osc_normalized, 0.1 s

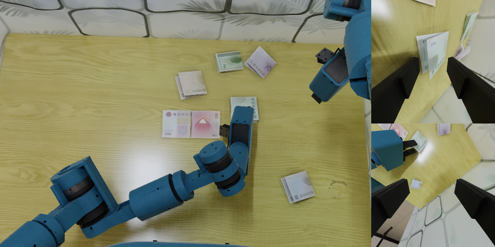R 438 -279 287, -1 1 -100, 70 -71 -2, 68. L 437 -134 32, 69 -18 -70, 72 2 70, 41. Camera 66 5 1229, 28 1 -96, 4 -100 0

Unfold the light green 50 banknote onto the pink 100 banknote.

[0.000, 0.000, 0.000, 0.000, 0.000, 0.000, -0.92, 0.033, -0.001, -0.022, 0.000, 0.000, 0.000, 0.20]
